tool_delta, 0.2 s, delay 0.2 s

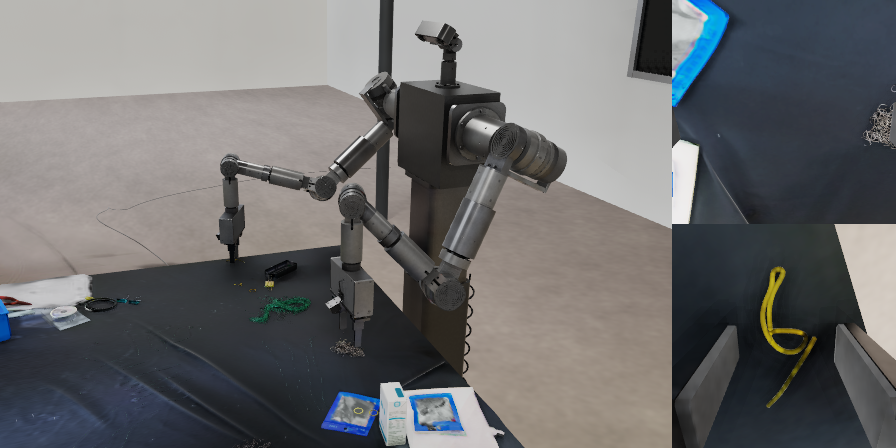R -335 853 2026, 0 100 0, 11 0 99, 38. L 32 751 1339, -1 100 -3, -35 3 94, 80. Camera 872, 0 34 94, 100 0 0

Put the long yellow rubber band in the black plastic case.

R500500504500500500498 L502499499
